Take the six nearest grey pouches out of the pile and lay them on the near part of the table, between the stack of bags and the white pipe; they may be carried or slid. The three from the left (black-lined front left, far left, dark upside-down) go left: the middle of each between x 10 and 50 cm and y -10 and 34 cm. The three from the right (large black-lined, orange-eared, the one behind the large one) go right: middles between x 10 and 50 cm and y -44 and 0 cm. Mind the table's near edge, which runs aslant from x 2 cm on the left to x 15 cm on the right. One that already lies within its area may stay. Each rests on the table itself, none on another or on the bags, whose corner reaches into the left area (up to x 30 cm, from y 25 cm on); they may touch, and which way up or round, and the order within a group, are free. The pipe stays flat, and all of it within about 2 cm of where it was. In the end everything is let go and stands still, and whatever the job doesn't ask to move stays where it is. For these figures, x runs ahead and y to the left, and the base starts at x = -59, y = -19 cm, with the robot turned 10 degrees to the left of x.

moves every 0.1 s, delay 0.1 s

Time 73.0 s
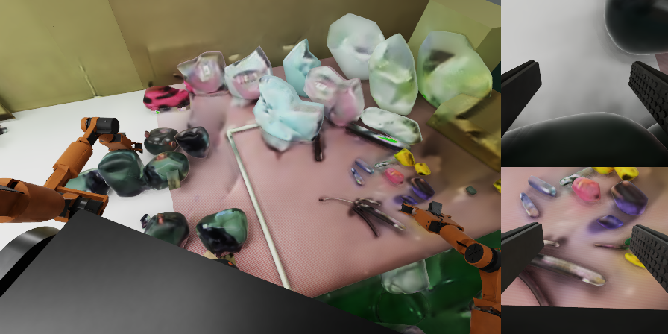C553 R646688352524566571595500468073e604647220 L366709427497591540600502505074e381628317 E520553

L502502454488500499500
L503502454489500500500
L503502453490500500500
L503502453493500500500
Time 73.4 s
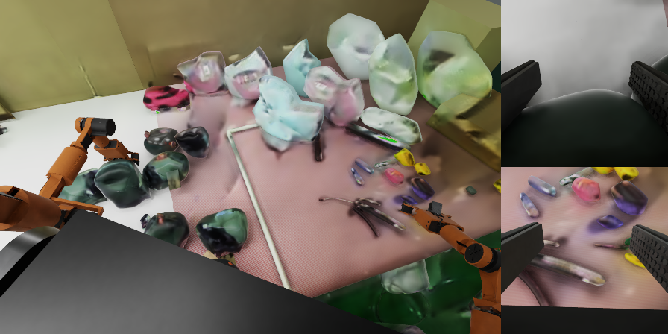C553 R646688352524566571595500468073e604647220 L367709408497597525600502505074e379632309 E520553

L502502454496500500500
L502503452
L502502452
L503503452
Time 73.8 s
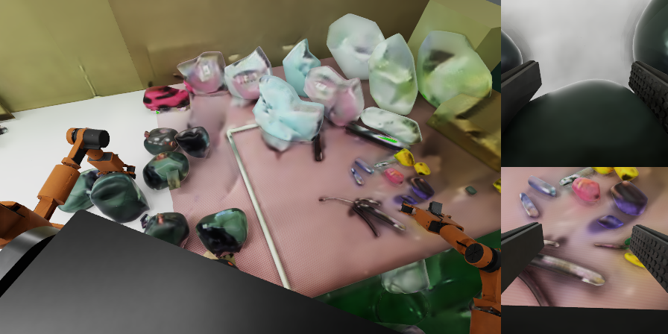C553 R646688352524566571595500468073e604647220 L369709389498597522600501504074e378637294 E520553

L503503453
L503503453
L503502453e497506456
L502502452498500500500e498504457
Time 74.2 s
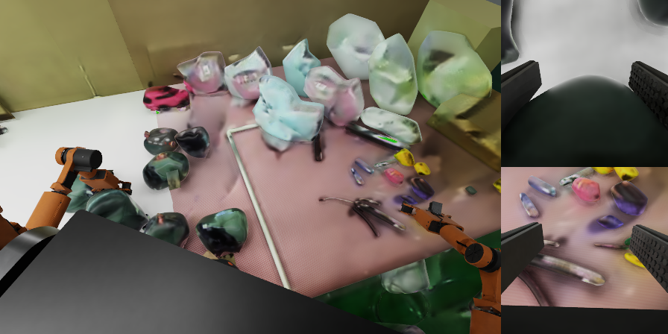C553 R646688352524566571595500468073e604647220 L370709370498597522600502505074e378642276 E520553

L502502452
L503502460498500500500
L502502467497500500500
L500502483
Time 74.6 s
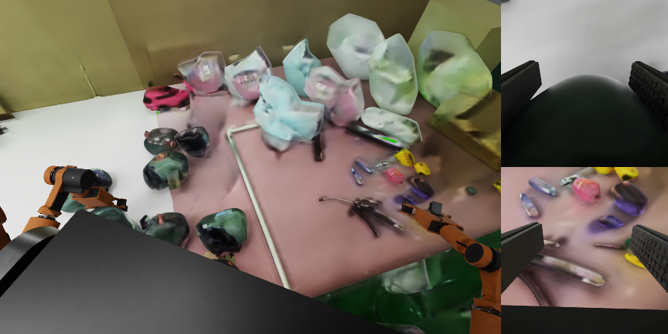C553 R646688352524566571595500468073e604647220 L371709353497598519600502504074e378642263 E520553

L500502494
hold
hold
L494492509
L488483518500499499500
